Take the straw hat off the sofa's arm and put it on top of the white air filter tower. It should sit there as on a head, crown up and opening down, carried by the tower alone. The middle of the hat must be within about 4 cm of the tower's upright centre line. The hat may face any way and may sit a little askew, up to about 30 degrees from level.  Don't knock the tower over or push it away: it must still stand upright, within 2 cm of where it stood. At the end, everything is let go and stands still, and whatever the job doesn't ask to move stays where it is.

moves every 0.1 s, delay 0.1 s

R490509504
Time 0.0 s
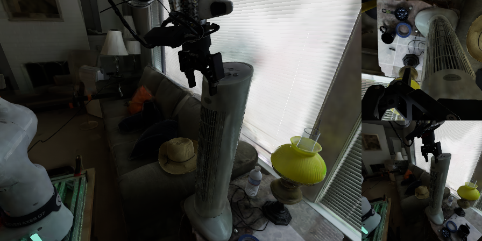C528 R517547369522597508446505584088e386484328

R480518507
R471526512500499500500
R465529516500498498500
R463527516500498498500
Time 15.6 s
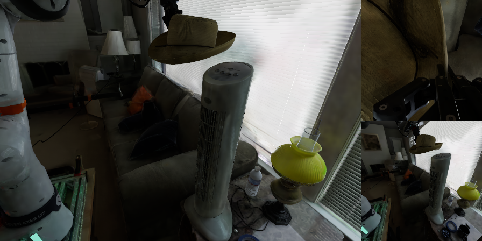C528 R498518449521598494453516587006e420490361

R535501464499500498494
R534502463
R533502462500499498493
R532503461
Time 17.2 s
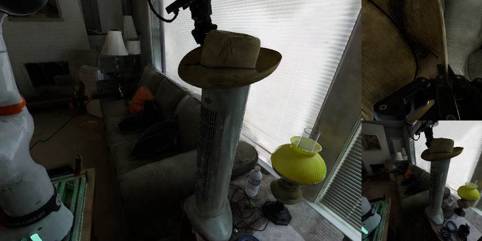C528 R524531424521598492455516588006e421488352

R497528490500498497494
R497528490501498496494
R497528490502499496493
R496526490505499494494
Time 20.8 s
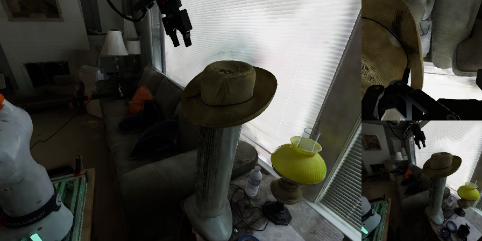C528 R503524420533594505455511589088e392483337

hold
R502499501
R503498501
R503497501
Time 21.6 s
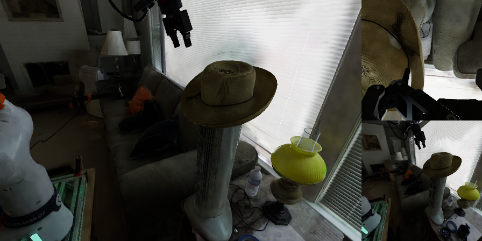C528 R503524420532594504456511589087e393483338

hold
hold
hold
hold
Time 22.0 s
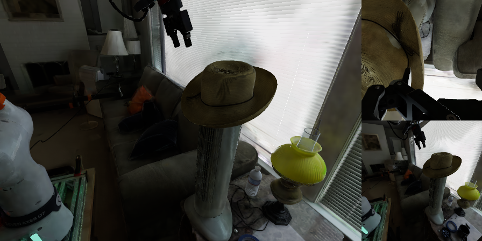C528 R503524420532595504456511589087e393483338

hold
hold
hold
hold
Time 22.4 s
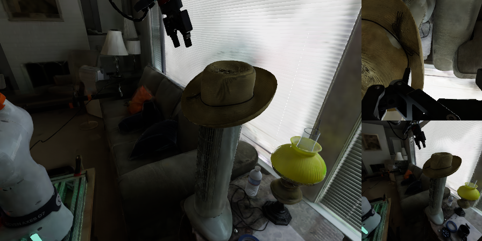C528 R503524420532595504456511589087e393483338

hold
hold
hold
hold
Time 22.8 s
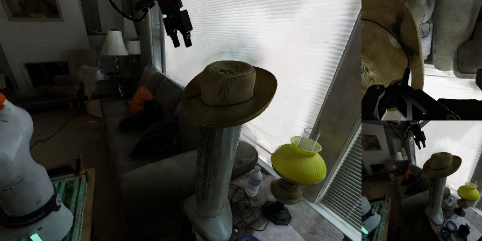C528 R503524420532595504456511589087e393483338

done
